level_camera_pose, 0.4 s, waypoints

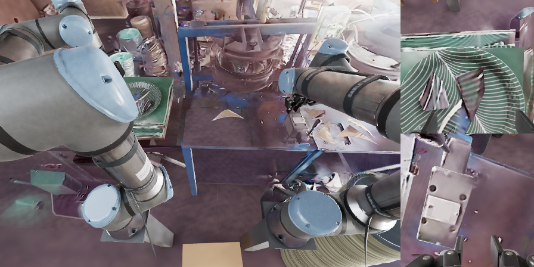R 411 627 577, -4 100 5, -96 -2 -28, 35. L -400 497 629, 1 100 0, -100 1 6, 87. Camera 760, -2 81 58, 100 3 0
R603657394496600505404498472035 L400624407501600500400501506087

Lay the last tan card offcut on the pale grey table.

R601656394496600505405498470036 L400624407501600500400501506088
